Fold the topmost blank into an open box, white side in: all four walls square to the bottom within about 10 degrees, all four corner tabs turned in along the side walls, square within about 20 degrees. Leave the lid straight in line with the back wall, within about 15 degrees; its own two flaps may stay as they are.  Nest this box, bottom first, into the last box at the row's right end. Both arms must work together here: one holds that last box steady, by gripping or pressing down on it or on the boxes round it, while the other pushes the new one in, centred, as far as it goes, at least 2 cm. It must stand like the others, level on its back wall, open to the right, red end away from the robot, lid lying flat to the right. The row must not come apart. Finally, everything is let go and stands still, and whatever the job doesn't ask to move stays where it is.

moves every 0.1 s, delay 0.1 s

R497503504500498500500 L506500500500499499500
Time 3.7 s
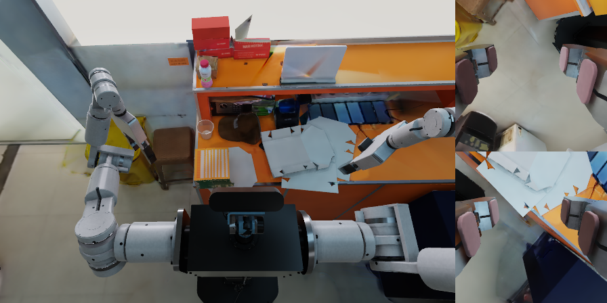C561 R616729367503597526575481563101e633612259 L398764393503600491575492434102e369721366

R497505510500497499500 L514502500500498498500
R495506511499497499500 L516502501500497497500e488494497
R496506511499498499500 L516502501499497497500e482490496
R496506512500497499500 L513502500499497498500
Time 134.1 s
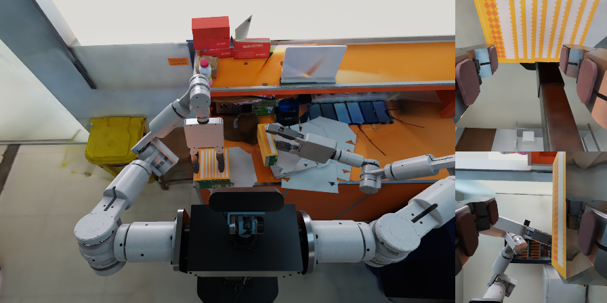C561 R537745406405498532498600501101e682682341 L472776380500596470600500502102e415716375

R487502495
R486502495
R487502495500501500500e491498510
R486502494e490497511
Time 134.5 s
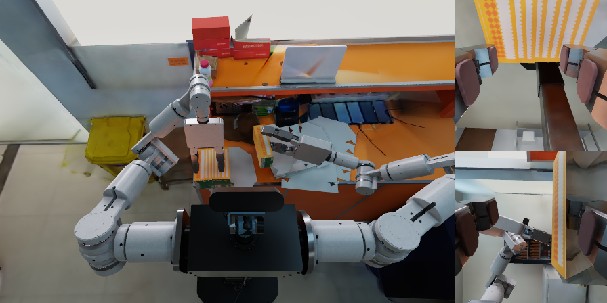C561 R531747405406498533498600501101e680683344 L472776380500596470600500502102e415716375

R485502494
R489501496
R489501496
R488503495e466482529
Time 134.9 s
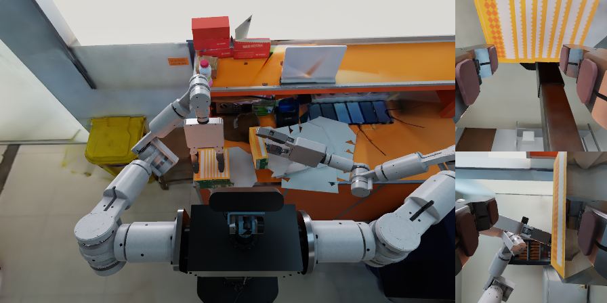C561 R527748403406498533498600501101e674682350 L472776380500596470600500502102e415716375

R486504494e455478534
R484505493
R485505494
R486503494500501500500e434483534
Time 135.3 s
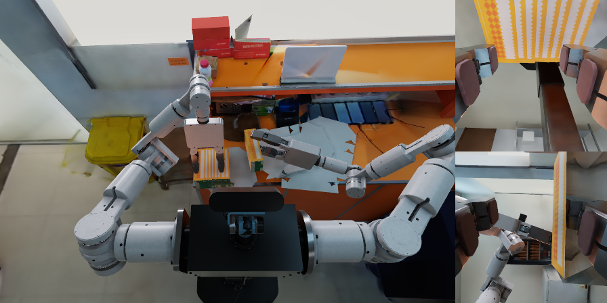C561 R521749401406498533498600501101e657676361 L472776380500596470600500502102e415716375

R489503495e423481535
R485508489e445493521
R488509492e463503513
R488510492
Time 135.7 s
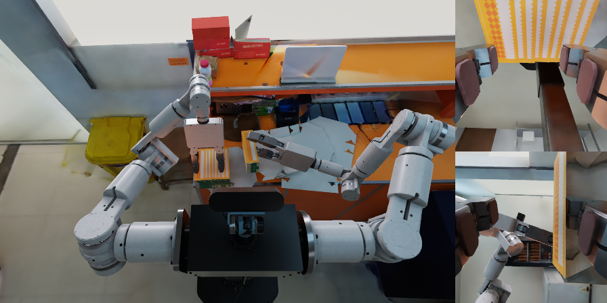C561 R517750400406497534498600501101e637673370 L472776380500596470600500502102e415716375

R489510493
R490510494
R490510495e468510508
R493507496e466506507
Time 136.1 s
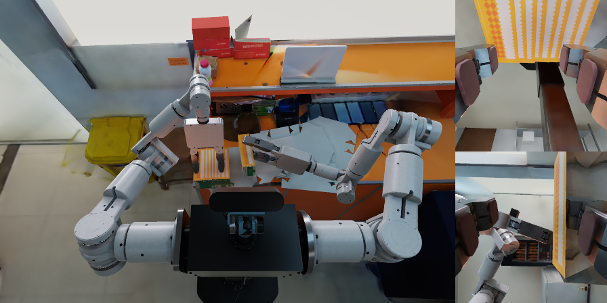C561 R513754398406497535498600502101e626678374 L472776380500596470600500502102e415716375

R494511493500501499500
R496512495500504499500
R496514495500505500500e447524506
R495514492499504499500e438525502
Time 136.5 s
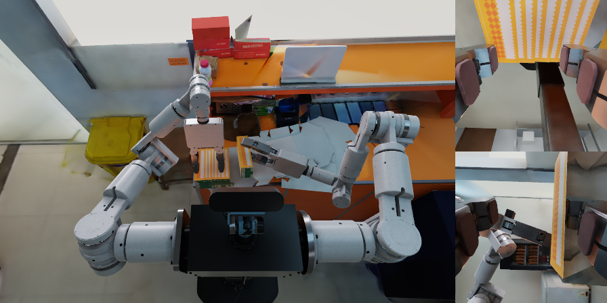C561 R512758397408497539498600502101e614682376 L472776380500596470600500502102e415716375

R493514491e459517499
R493512494e491509500
R497509498e503508501
R499507500
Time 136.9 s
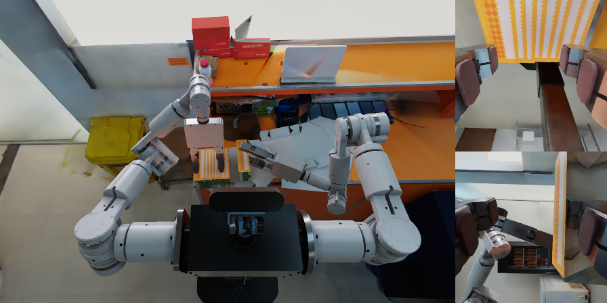C561 R510764395409499541499600501101e598689376 L472776380500596470600500502102e415716375

R498507499
R498507500
R498507500
R498506499
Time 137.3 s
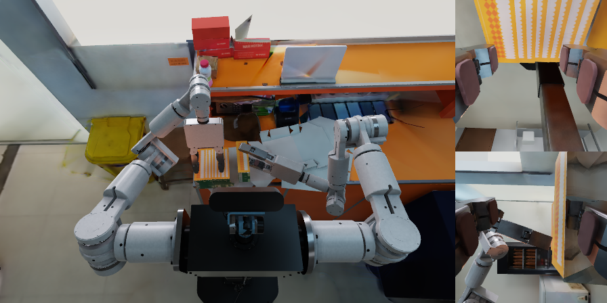C561 R510767395409499541499600501101e598692377 L472776380500596470600500502102e415716375

R498505499
R498505500
R499504500
R499503500
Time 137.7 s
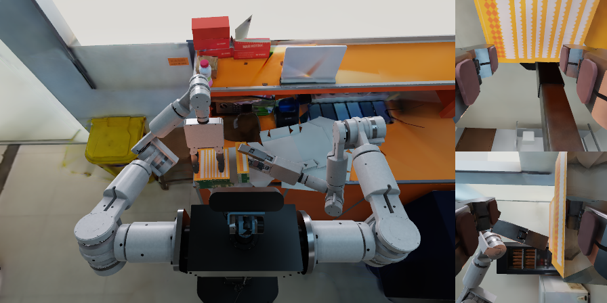C561 R509769395409499541499600501101e597694377 L472776380500596470600500502102e415716375

R499503500e494506499
R499503499e493506499
R499503499
R499503500
